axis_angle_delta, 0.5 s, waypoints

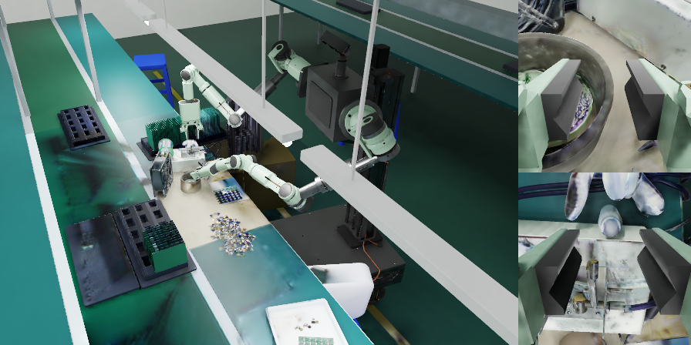R 493 -470 128, 0 0 -100, -99 10 0, 37. L 535 -236 68, 36 -75 -55, -84 -52 16, 29. Camera 867 1535 1282, -28 -78 -56, -94 34 0

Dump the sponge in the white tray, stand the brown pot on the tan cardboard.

right rotation: 0.32 -0.75 0.58 0.1; gripper: 3.9
left position: -0.1 0.0 -0.5; rotation: 0.87 -0.36 -0.33 0.1; gripper: 0.0
